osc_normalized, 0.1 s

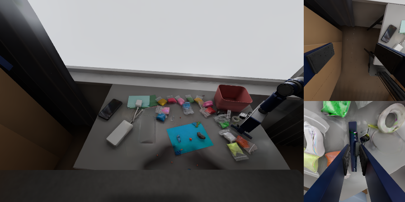R 448 -498 28, -1 1 -100, 63 -78 -1, 18. L 531 593 376, 18 0 -98, -1 -100 0, 86. Base. Head 0 49. Camera 117 -2 646, 66 0 -75, 0 -100 0

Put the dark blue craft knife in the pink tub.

[-0.006, -0.003, 0.033, 0.000, 0.000, 0.000, 0.79, 0.000, 0.000, 0.000, 0.000, 0.000, 0.000, -1.00, 0.000, 0.000, 0.000, 0.000, 0.000]
